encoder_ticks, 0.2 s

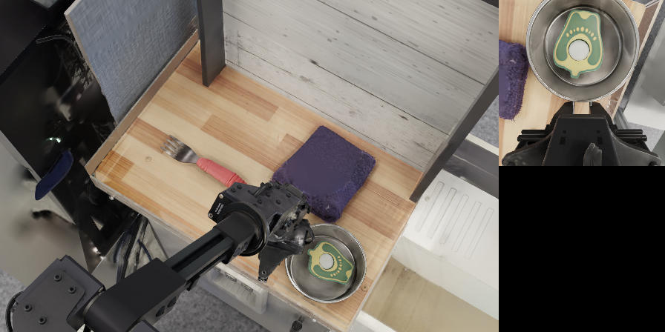R joints -4 8 37 2 43 67, 260 -22 39, 1 0 -100, -95 -31 -1, 20. Camera 79 -111 771, 32 22 -92, 56 -83 0
2003,2139,2466,2070,2541,2813,20

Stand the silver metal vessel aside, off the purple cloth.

2002,2163,2471,2074,2516,2829,6
